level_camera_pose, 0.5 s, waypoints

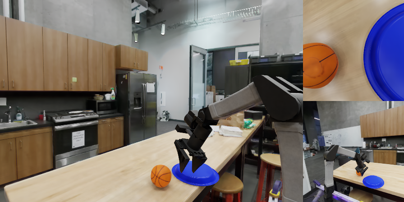R 157 327 636, -38 88 29, 87 23 44, 62. Camera 406, 0 7 100, 100 -2 0
R539582409462588529587523544062

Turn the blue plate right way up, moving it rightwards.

R556578412442572537581556518053
